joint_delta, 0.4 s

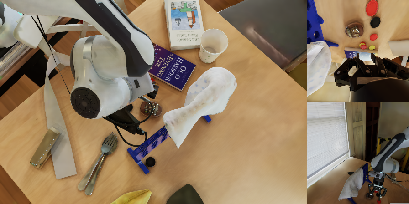R joints 12 24 -2 -133 64 143 -150, 480 164 85, -1 54 -84, -97 -20 -11, 50. Camera 687 -45 941, -16 20 -97, 77 64 0

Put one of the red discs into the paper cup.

R452564525539569435480499
